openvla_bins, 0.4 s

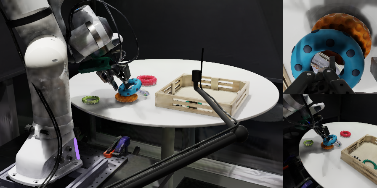R -77 -27 1488, 40 77 50, -84 9 53, 51. Camera 503, 0 -95 -32

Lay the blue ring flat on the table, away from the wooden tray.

127 127 128 128 128 128 148
